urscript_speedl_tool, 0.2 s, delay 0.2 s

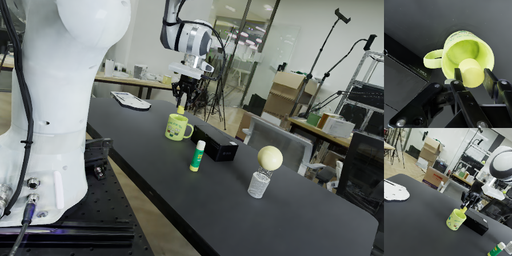R 23 249 973, 1 100 0, -93 1 36, 30. Camera 398, 9 32 94, 96 -26 0

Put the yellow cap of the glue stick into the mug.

speedl(in_tool([-0.001, 0.001, 0.108, 0.00, 0.00, 0.00]), a=5)
rq_move(255)
